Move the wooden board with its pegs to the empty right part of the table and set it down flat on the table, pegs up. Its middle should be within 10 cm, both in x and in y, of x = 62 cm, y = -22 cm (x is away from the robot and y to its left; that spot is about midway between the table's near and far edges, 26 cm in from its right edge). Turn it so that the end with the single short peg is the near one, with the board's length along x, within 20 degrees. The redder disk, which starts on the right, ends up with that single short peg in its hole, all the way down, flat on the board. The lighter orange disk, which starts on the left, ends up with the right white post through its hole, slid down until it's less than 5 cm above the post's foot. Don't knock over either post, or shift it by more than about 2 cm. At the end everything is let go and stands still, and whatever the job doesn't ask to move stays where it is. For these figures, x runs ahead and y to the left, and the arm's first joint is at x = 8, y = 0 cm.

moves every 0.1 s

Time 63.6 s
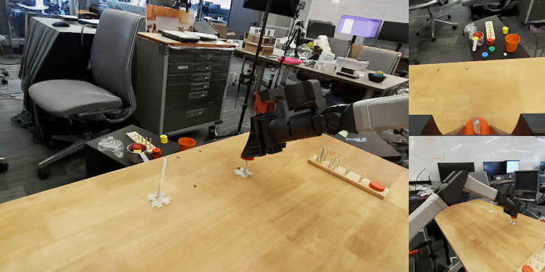C527 R540585399440555558574511566033

R500521495
R500520496498500498504
R500520496
R500520496
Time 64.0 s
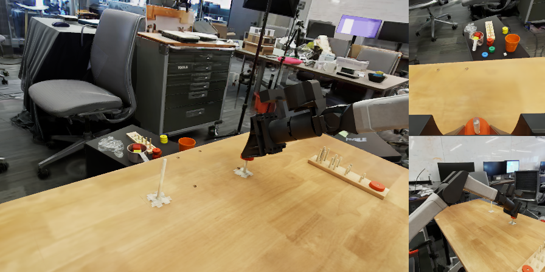C527 R540585399440555558574511566033

R500520496498500499490
R500518496
R500513497498500499504
R501506498
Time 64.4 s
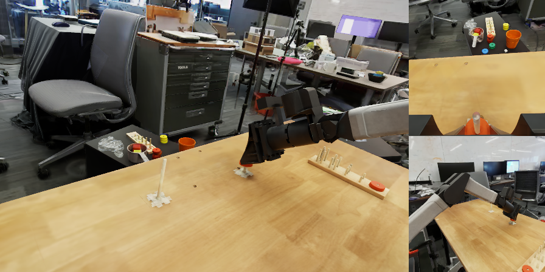C527 R540589398441557557574511566033

hold
R500501499499500500526
R500500499500500500526
R499499500500500501516
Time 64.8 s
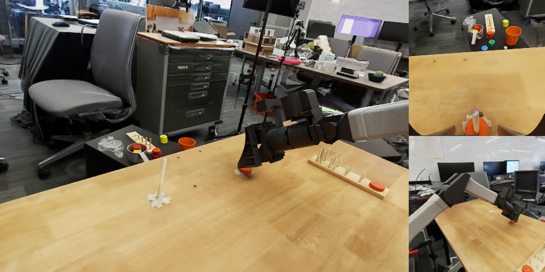C527 R541591397442558557575511566060

R498495501
R497493502
R497493502
R498494502
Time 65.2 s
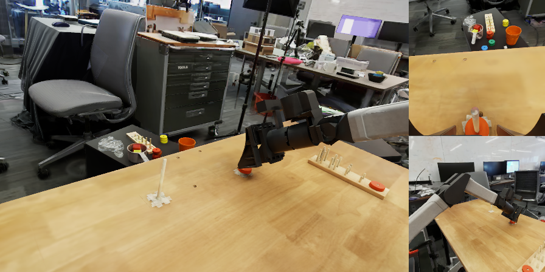C527 R541591398442558557575511566058

R505488496
R513482491
R520472484
R519450486504501503500
